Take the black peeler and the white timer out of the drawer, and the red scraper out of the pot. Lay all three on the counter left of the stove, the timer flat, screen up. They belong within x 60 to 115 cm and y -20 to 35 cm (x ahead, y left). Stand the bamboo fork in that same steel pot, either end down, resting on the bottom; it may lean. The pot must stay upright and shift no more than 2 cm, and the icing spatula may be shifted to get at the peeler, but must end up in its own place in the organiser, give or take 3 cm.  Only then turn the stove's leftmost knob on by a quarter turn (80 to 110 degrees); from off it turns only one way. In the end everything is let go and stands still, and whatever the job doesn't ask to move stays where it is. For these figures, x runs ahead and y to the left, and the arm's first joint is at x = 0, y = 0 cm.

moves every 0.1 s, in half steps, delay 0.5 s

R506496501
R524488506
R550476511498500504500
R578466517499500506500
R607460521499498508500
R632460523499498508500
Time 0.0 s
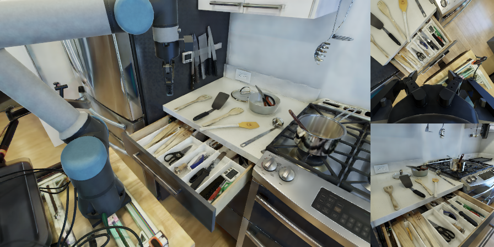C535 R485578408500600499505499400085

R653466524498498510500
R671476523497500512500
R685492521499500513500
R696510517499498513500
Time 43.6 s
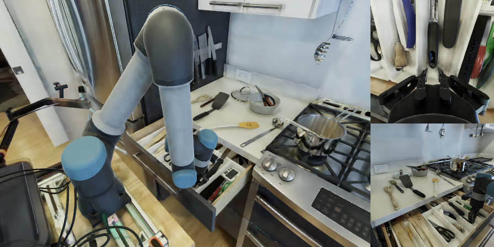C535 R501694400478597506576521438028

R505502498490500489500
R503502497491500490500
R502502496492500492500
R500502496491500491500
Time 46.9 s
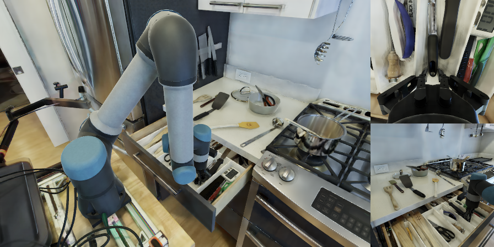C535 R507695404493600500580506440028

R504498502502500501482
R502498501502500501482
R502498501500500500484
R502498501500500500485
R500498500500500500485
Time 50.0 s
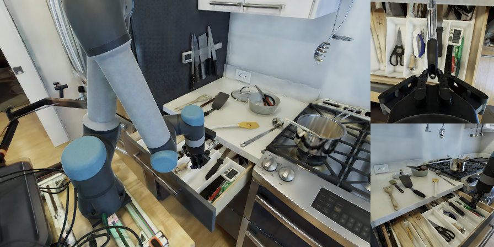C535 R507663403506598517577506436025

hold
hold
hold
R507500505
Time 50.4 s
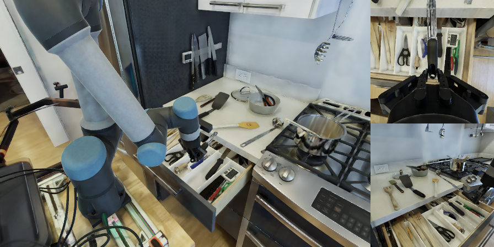C535 R504654402510597521576506435025

R528496521498502504490
R556492547498502505490
R581488579496504509490
R593486611496504509490
R596486643493504510490
R588488668491504509490
R571490686490506509490
R550494693490506507490
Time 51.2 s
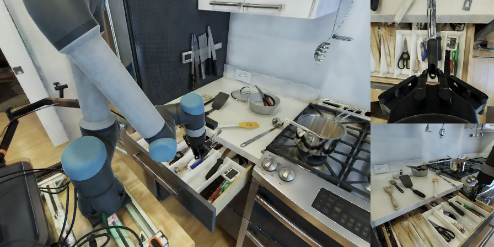C535 R513653409507598520575508434025

R527496687491504505490
R510500666494504504490
R496500632495504502490
R495504585
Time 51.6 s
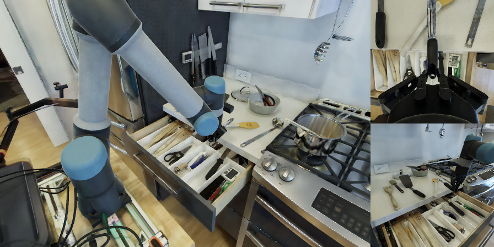C535 R528650434503599516572509432025

R496504538
R498504510
hold
hold
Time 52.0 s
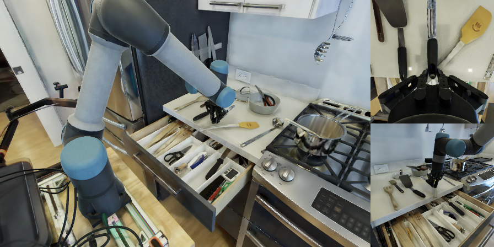C535 R533649467500599511570508429025

hold
R500514500493498506490
R500524500489498510490
R502530501485498513490
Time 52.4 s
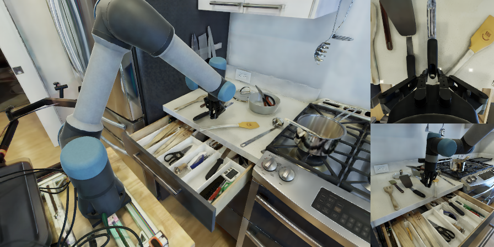C535 R532649474500599510569507428025

R501522503491500509490
R501518503496500505490
R501518503
R502514501
R502506501
hold
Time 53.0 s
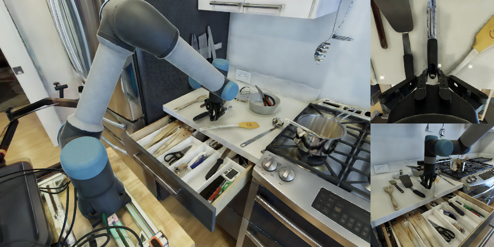C535 R532652474494600504570507429025

hold
R500502500500500500514
R502500501500500500511
R502500501500500500511
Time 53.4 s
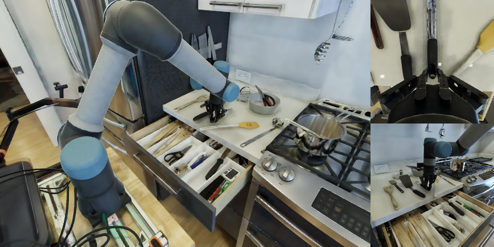C535 R532655474493600503570507428025

hold
R498490499
R498478499
R496468498503500497500
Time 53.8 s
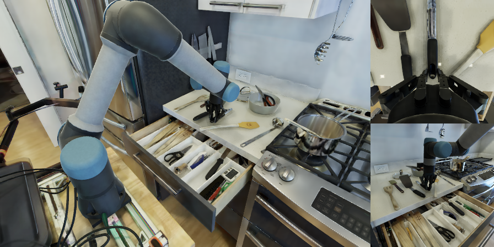C535 R532655474493600503570507428029

R498464499
R499460497
R501464498502500496500
R501476498
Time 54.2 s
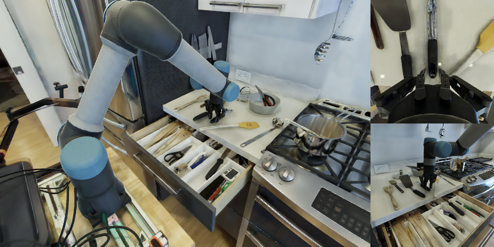C535 R532654474493600503570507428036

R502488501
R500492500
R500492500
R500494500
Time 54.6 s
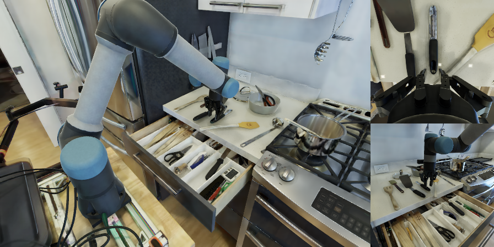C535 R531649474494600504570507429036

R500494500
R500496500
hold
hold
hold
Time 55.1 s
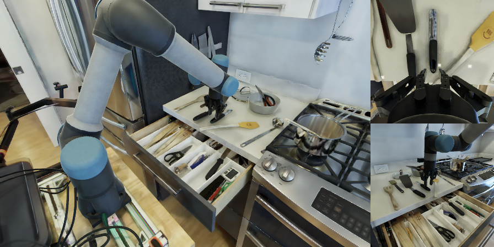C535 R532647474495600504570507429036

R506500476
R517502418502494496500
R523506344504490491500
R515508292504486486500
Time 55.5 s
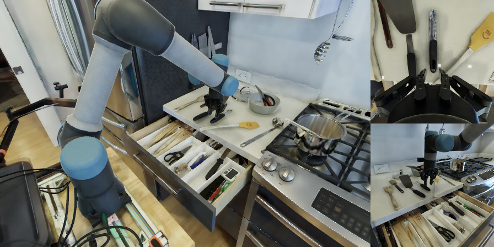C535 R532647474495600504570507429036

R497508280502486486500
R481508310499486487500
R479506375500490491500
R490504443
R499500487
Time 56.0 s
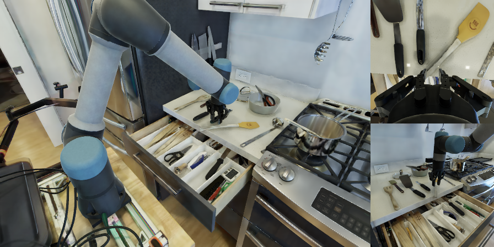C535 R534648455498600506573505432036

hold
hold
hold
R504514500
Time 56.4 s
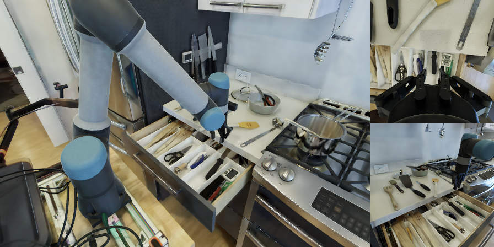C535 R531649424505600506578500438036

R508554501499500497500
R513602501495500496500
R506638501494500493500
R499646497494500493500
R489630495496500494500
R487590494
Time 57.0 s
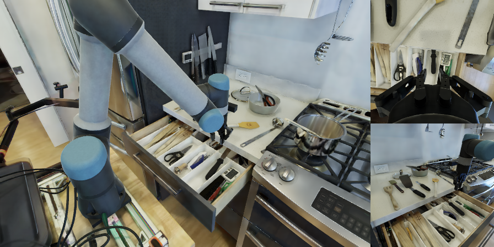C535 R531651424505600506578500438036

R488546497
R492516499
R496506500
R496506500
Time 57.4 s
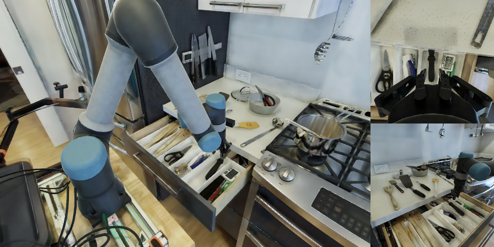C535 R533673424510599503578494438036

R496506500
R498504499
hold
hold
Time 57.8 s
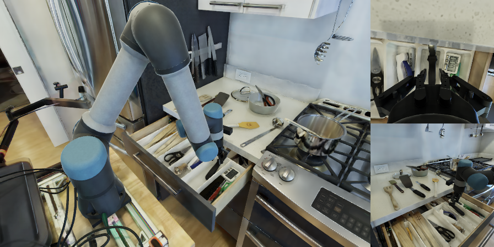C535 R532681424511599503578493438036

hold
R500512500500500500493
R503524499500500500493
R504532500501500498494
R504522500
R504518502
R502518501
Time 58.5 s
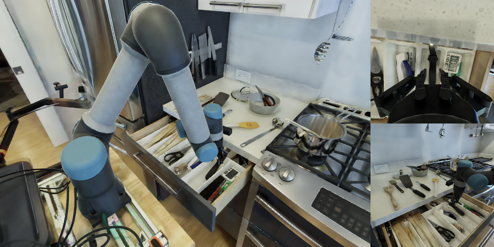C535 R531682423511599503578493438035

R503518499
R503512499
R504504502
R504500502
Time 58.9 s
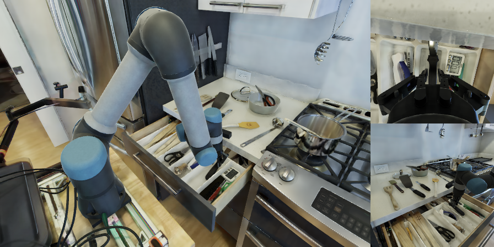C535 R532686423511599503578493438029

R504498502
R504498500
R504496502500500500481
R504496502500500500481
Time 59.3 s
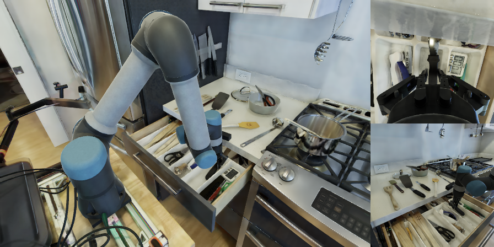C535 R531689423511599503578493438029

R502494501500500500483
R502494501500500500485
R502494501500500500485
R502494501500500500485
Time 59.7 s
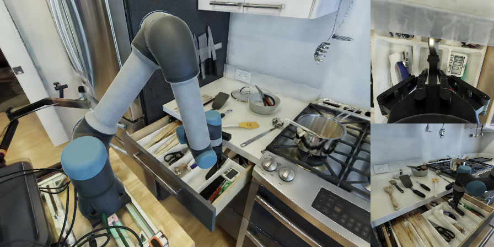C535 R531689423511599503578493438028

R492494492
R483494484500502500490
R477496479499504502490
R477496479
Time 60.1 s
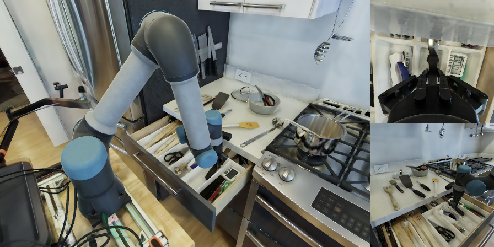C535 R532689423511599503578493438025

R477498479498502504490
R479498482
R480498485499502502490
R478498481499504502490
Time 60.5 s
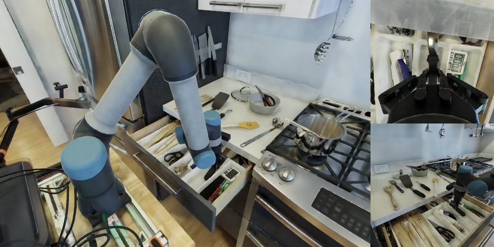C535 R530689422511599502578493437025

R475498478
R475498478498504504490
R475498478
R478500481498502504490
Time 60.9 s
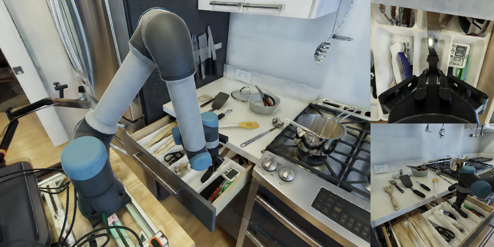C535 R526689418509600502577494436025

R477500479
R477500479498502504490
R473498477498504504490
R480498485
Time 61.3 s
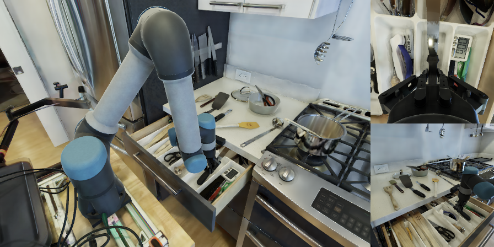C535 R521689415507600501576495435025

R484500486
R489502486
R485504485
R485506485497500501490
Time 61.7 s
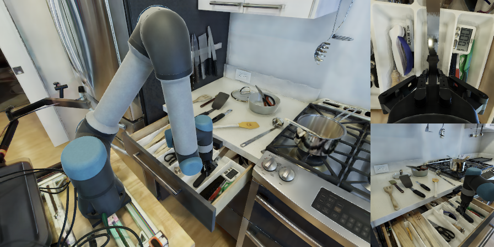C535 R517689411505600500575496434025

R487506490
R493504495
R495502498
R496502498
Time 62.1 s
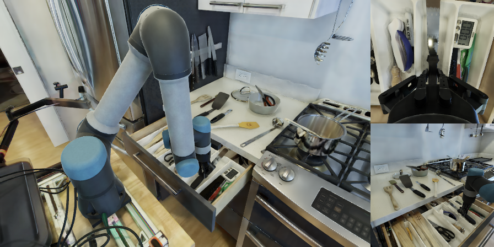C535 R514689409505600500574496433025

R496502498499500502514
R496502498499500502507
R498500499500500500507
hold
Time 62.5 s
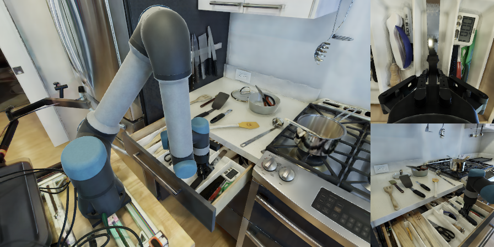C535 R513690407505600499574496433025

R502488501501500503500
R501478503503498503500
R505466502505498504500
R505466502505496502500
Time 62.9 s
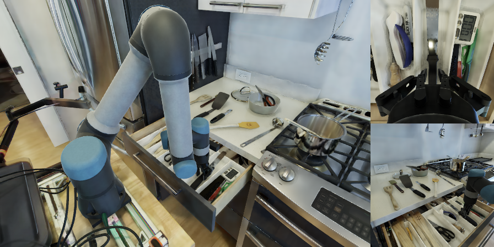C535 R513690407504600498574496433032

R505476502
R510478502503498497500
R514476502507500494500
R519468502508500492500
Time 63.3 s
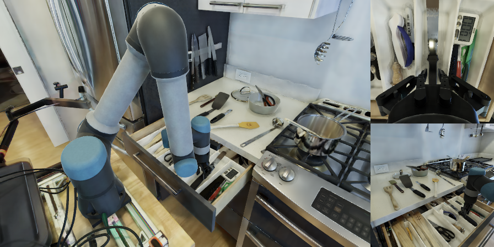C535 R513688407502600499575498434032

R517468501508500492500
R511478500504500495500
R504488500503500497468
R502496501501500498468
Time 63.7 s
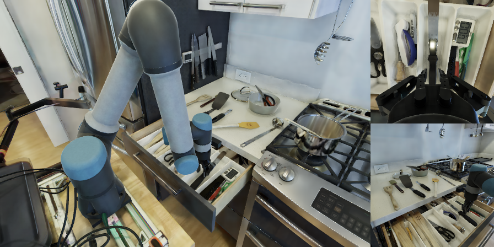C535 R514683408502600502576500435032

R502496501501500498470
R502496501500500500485
R502496501
hold
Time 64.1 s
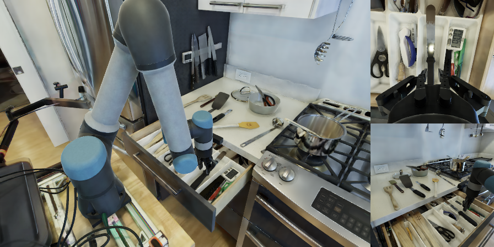C535 R516679408505600506576500435031

hold
hold
hold
R503500499
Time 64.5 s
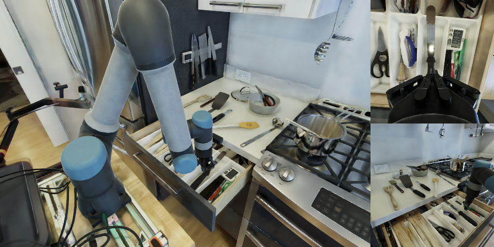C535 R516679408505600506576500435001

R508502501502494496499
R515502505504488495499
R524506511506480492499
R530508511507474490499
R536510514508466486499
R542510514509460484499
R547512517508456482499
